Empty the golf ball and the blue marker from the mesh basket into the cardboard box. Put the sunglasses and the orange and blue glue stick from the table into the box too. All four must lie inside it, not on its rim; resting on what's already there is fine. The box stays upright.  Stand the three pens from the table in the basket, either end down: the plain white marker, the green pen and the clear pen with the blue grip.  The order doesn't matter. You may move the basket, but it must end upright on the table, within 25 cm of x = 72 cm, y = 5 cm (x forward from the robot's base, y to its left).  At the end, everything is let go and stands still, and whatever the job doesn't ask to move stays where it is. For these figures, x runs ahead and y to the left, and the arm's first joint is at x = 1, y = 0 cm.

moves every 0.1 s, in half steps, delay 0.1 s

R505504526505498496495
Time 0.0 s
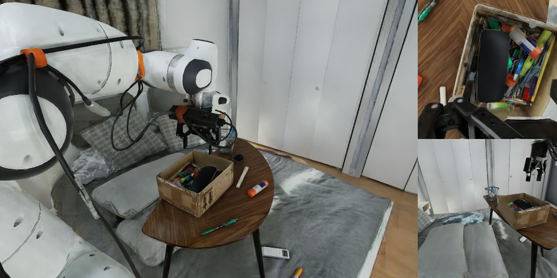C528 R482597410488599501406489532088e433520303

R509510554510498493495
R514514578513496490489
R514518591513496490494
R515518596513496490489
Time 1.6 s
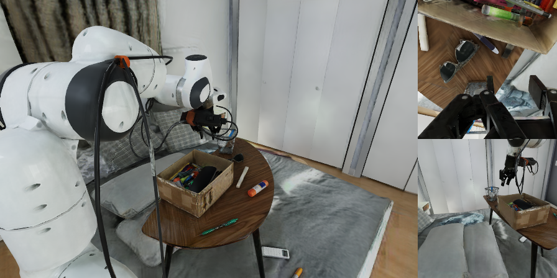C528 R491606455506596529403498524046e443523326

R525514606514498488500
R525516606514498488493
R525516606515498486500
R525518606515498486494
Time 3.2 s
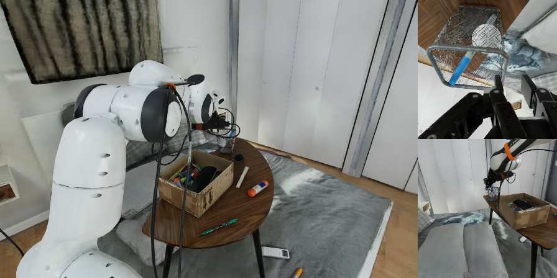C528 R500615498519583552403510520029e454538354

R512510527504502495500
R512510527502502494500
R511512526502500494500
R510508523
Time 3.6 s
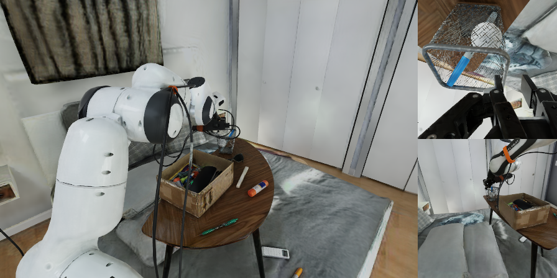C528 R500617499520582553403510520029e454540355

R510502520
R511498516
R509494514
R509494512
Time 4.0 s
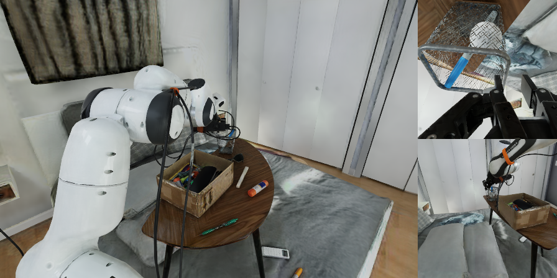C528 R500619501520582553403510520029e455541357

R509496512
R507498510
R504500508
R502500504
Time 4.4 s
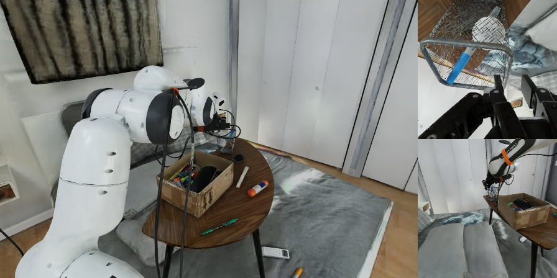C528 R501618502521582554403512520029e455541357

hold
hold
hold
hold
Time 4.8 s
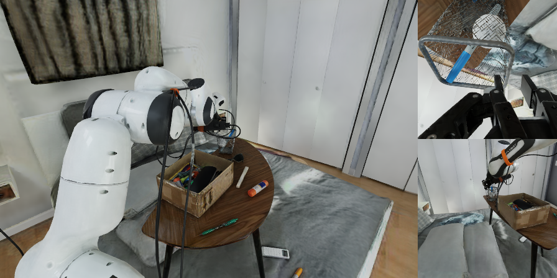C528 R501618502522581554403512520029e455542358

hold
R501508498
R503514500500498500500
R506524499
R507534500500496500500
R506538502
R504538501
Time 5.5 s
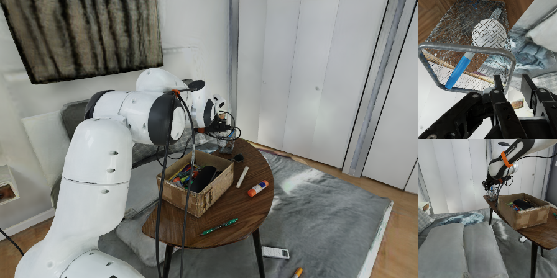C528 R502621502521582553403512520029e455543359

R506532499
R504524498
R505514496501496498471
R504506495501496498471
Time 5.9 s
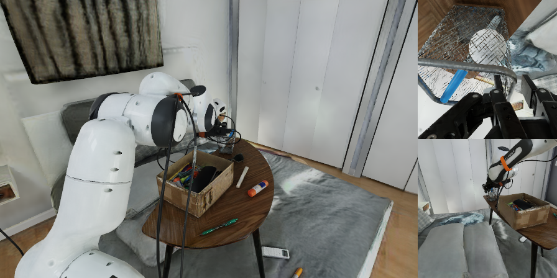C528 R502626503521582553403512520029e456544360

R504502495501496498473
R504500495501496498483
R502500494501496498493
R502500494501496498495
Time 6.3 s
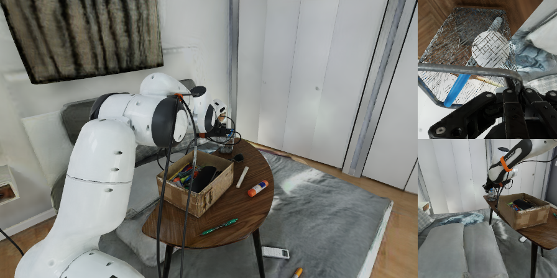C528 R502626503521582553403512520005e456545361

R502500494501496498495
R502500494500498500495
R499502494
R496502495
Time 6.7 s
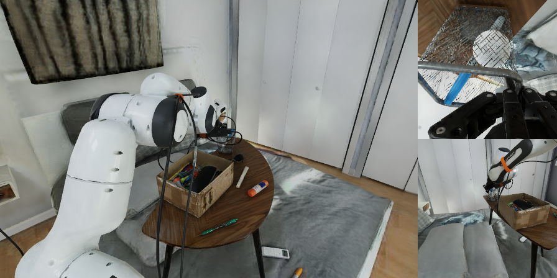C528 R503626503521581554403513519005e456545361

R496502495
R496502495
R494488491
R493474490499498502495
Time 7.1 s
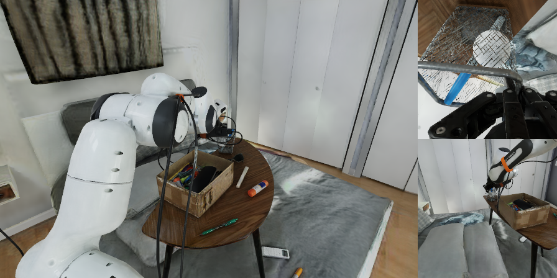C528 R503626503521581554403513519005e457545360

R487452468491492498495
R481430448485486496495
R475412424476480495495
R471402406472476494495
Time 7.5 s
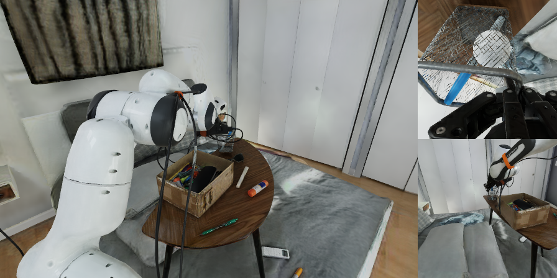C528 R502622500520583552402515513005e456541357

R466402395470474493495
R466406389469472492495
R464412388468472493495
R464414391469472494495
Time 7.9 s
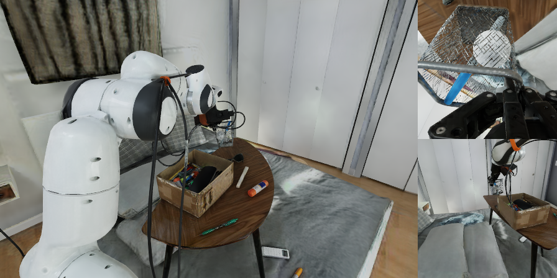C528 R499609486518589541402522497005e452533347

R466424399471472496495
R468432406472474494495
R470446410472472494495
R472456411472472494495
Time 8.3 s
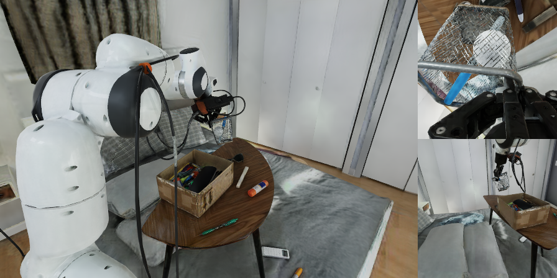C528 R494599472518594529405524479005e448527338

R473468410468470493495
R475478406466470492495
R475486406466468489495
R478490406467468488495
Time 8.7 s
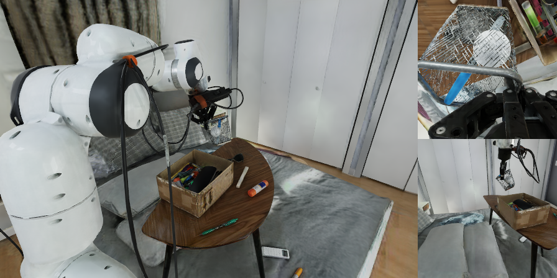C528 R490596458517597516411522459005e444525332

R478492406468468486495
R479492404468468486495
R479492404468470486495
R479492404470470487495
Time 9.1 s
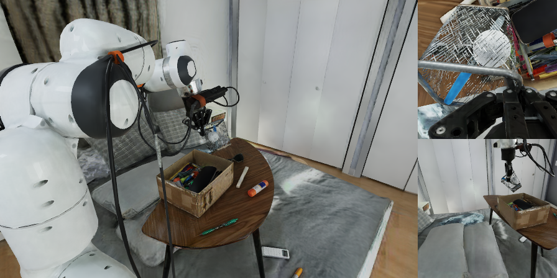C528 R486598445520598502421518441005e441523327

R478492406470472487495
R478492406470472487495
R478492406471472486495
R478492406472470487495
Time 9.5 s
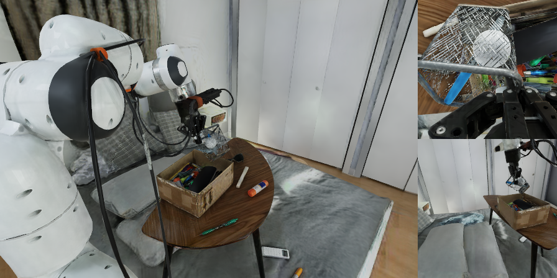C528 R483599433525596491431511428005e438521322

R478490406472470487495
R480488410474474488495
R484486431481480488495
R489484442484484491495
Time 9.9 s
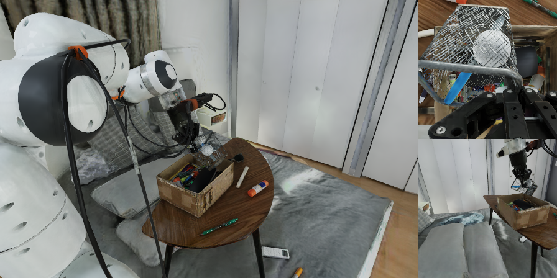C528 R479601418533592480445502417005e434520315

R492484451487486490495
R492484457487488490495
R493482462489488492495
R493482470492490494495
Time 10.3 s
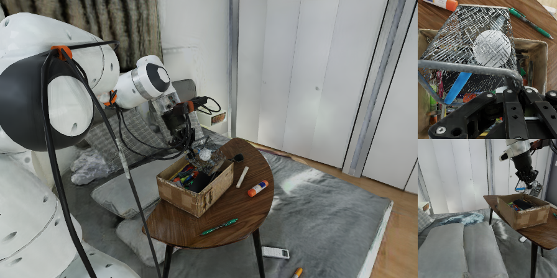C528 R478602411537589476452496413005e431520311

R496480479496494495495
R498478483496496495495
R498478483496496495495
R498478483495494494495
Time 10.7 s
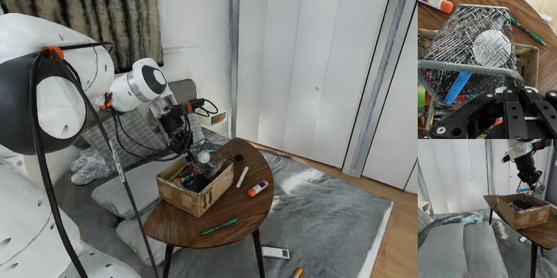C528 R477603408539588474455494411005e430520309

R496480482495494494495
R495480486496496495495
R496478492
R498476496
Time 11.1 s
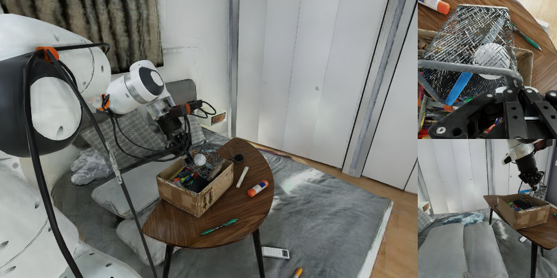C528 R476603405541587473458492410005e430520307

R500476500
R500476500
R500478500
R500480503
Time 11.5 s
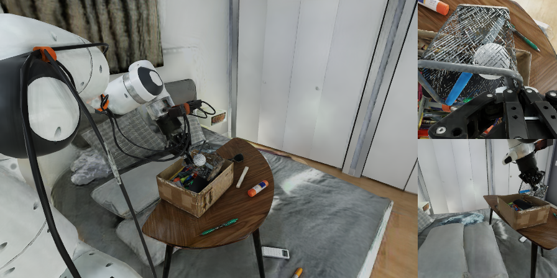C528 R476602404542587473458491409005e429520307

R500484503
R502490504
R504496505
R502500504
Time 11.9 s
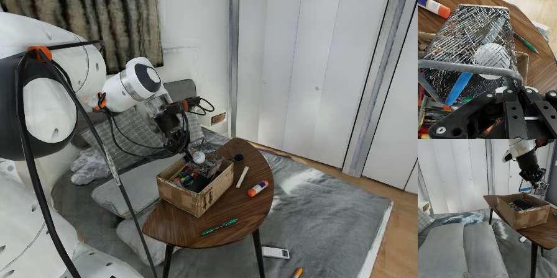C528 R476600404543586473459492409005e429520305

R502504504
R499504504
R499504504
R499504504
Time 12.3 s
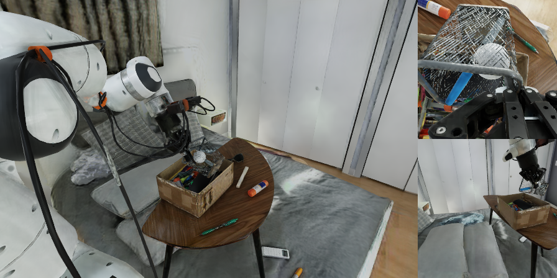C528 R476600404543586473458493410005e429520306

R499502504
hold
hold
hold
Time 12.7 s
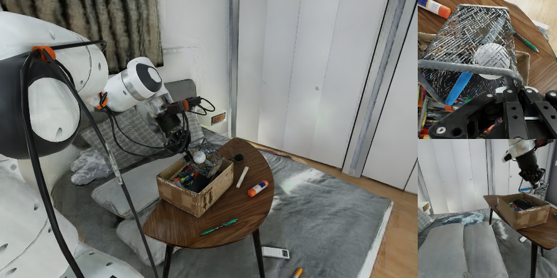C528 R476600404542586473458493410005e430520306

hold
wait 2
R496506502496500495495
R492512504493500490495
R484526511488498479495
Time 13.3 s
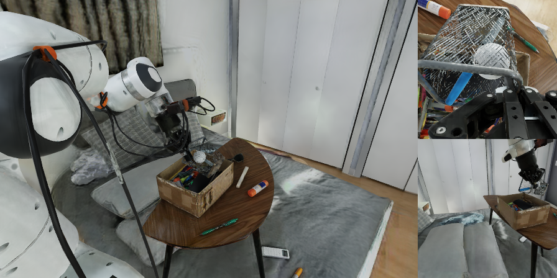C528 R476600405543586472457492410005e430520307

R477538518483498472495
R474542521481498468495
R473544522478500466495
R478538523477500468495
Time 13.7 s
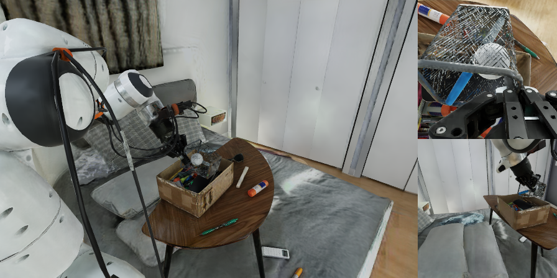C528 R474604406554578467457492410005e430520312

R480534523477500470495
R482528521479502472495
R483524520481502476495
R484518518481502476495
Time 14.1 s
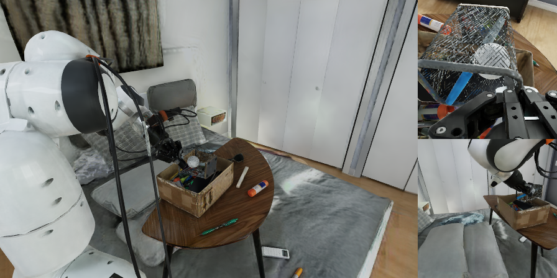C528 R471609408566563460456489411005e433522325

R482514517481502476495
R484508515481502476495
R481506516481500476495
R482504514481500476495
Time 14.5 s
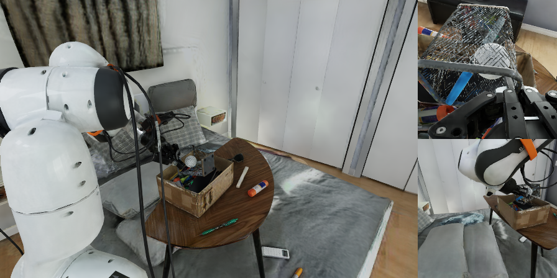C528 R469610410575547454454487412005e435526337

R482502514479500474495
R483502512476502472495
R483500512476502469495
R483498512476502469495
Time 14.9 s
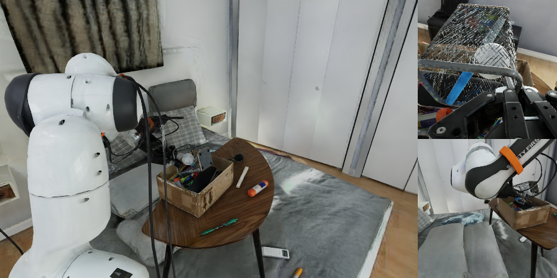C528 R467609411581530450452486413005e435531347

R484494511474502468495
R488494509479502474495
R491494508482504481495
R496496505488504489495
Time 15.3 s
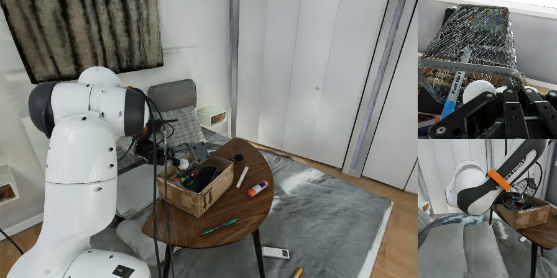C528 R465608413585511448450484415005e434537357

R499498502494504495495
hold
hold
hold
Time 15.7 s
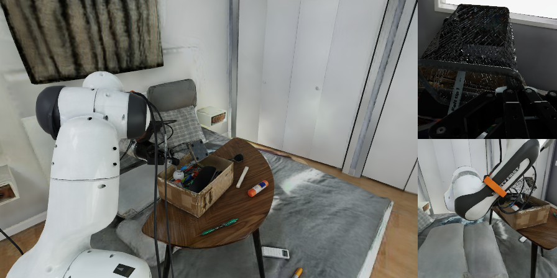C528 R464608414585506447448484416005e434540360

hold
R501502496
R500502497
R500502497
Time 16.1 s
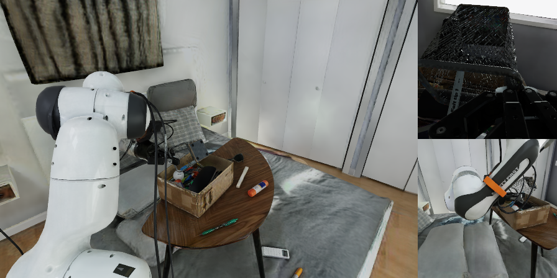C528 R464608414584505447448484416005e434540360

R498502496
hold
hold
hold
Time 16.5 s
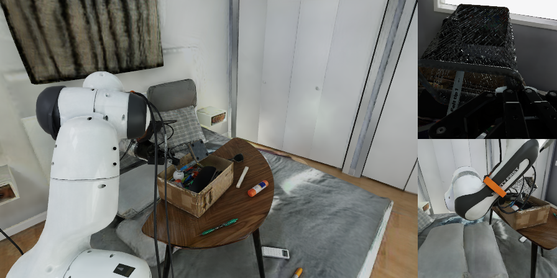C528 R464608414584505447448484416005e434540360

R508500489
R522498481500502503495
R544496465
R562494451502500507495
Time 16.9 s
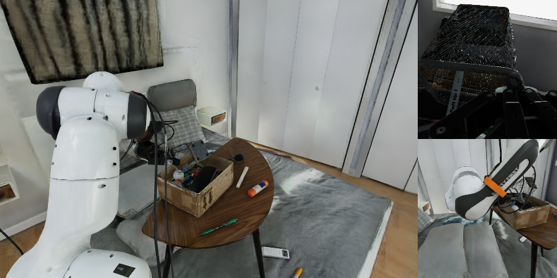C528 R465608413584505446447483417005e434540360

R577492440504500508495
R585490434506498509495
R579486444513500510495
R571484458520500510495
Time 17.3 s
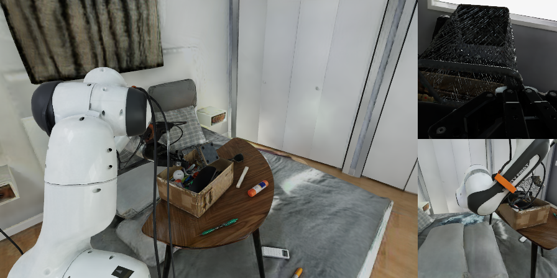C528 R475607407582506444445482418005e437536355

R556478492532506511495
R544472521540510513495
R536470545549514512495
R530470563553516512495
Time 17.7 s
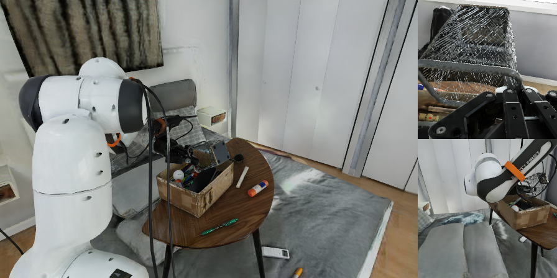C528 R483603407580517442443490419005e438531348

R528472573557520510495
R528474579559522512495
R526476582559522512495
R526480585559522512495
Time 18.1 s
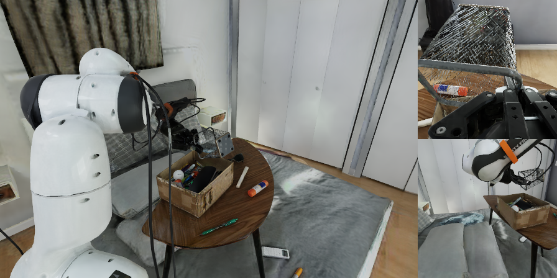C528 R487597416573535442436507424005e440531347

R524486591557524510495
R522492597557524510495
R519500602557524510495
R518504606557524510495
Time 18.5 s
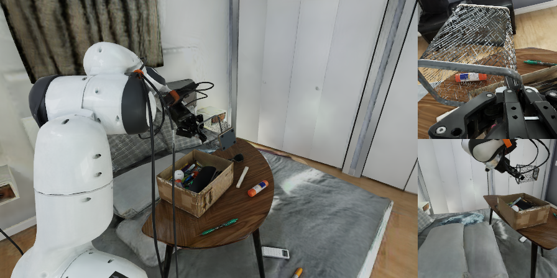C528 R490592427565554447428522435005e442532349

R516510609557524510495
R514512611556524512495
R513514612556526512495
R513514612556526512495
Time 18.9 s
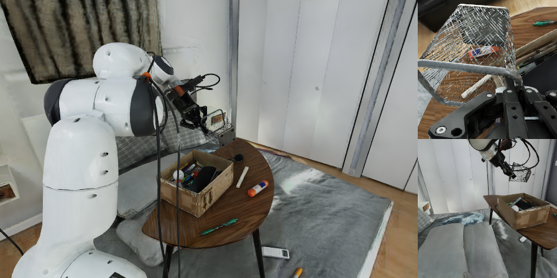C528 R491592441557570457420534450005e444535353

R514512615557526510495
R514512615557526510495
R514514611557524510495
R516516609558524513495
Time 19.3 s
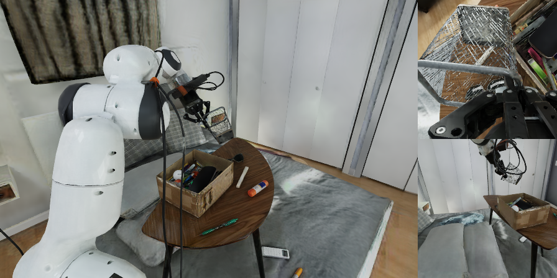C528 R492593455549582471414541469005e447538357

R518524603556524512495
R521528598556526512495
R524538591556526512495
R525544586556526512495
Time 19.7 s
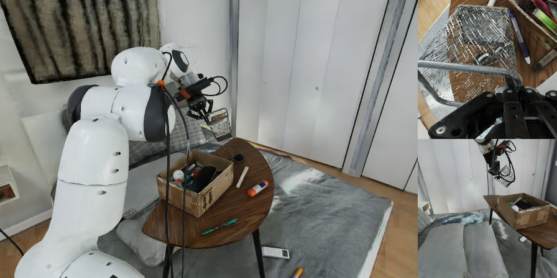C528 R493596470542590489409541490005e450540358

R528554576554524511495
R528560569554524511495
R526564562554524511495
R525564556553524512495
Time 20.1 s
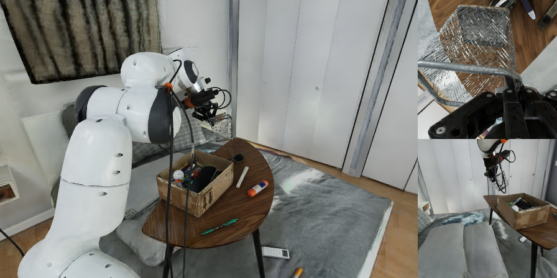C528 R497603483537592510407536511005e453540357

R523562552553524512495
R522560551553524512495
R513542532538518509495
R513540530534516508495
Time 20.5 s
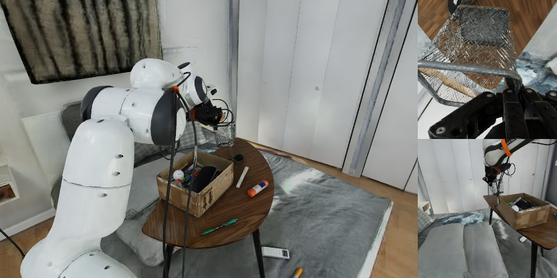C528 R501613493535589529408526529005e456541356

R512532531532514507495
R513530532534512505495
R514534525528510503495
R512532517522508501495
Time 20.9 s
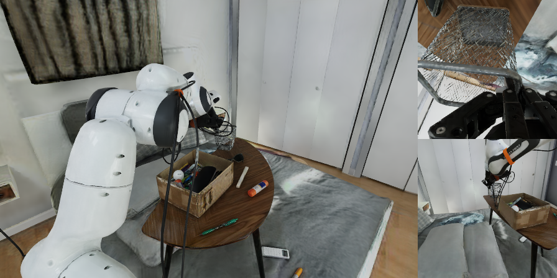C528 R503618498534585540409518539005e457542357

R509528512517506500495
R504520511514504501495
R503516510513504500495
R501514506510502500495
